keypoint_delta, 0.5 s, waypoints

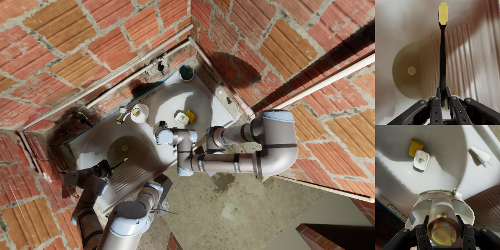R -186 999 140, -25 94 21, -17 17 -97, 57. L -525 1114 -101, 17 98 7, 52 -3 -86, 14. Camera 1201, -1 98 18, 100 1 0

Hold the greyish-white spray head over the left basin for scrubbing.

R429518484426485443443465520 L500500500493501511507500489
